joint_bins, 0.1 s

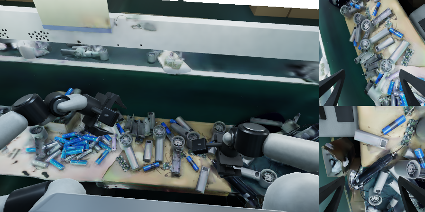R joints -54 74 -73 -142 -7 58 -58, 311 -187 146, 2 -1 -100, 100 -1 2, 88. L joints 29 88 48 -140 24 -10 -62, 383 168 235, 22 -60 -77, -77 37 -52, 89. Camera -24 10 758, 68 3 -73, 8 -100 3

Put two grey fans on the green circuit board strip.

128 128 128 128 128 128 128 248 118 124 106 129 131 142 139 253
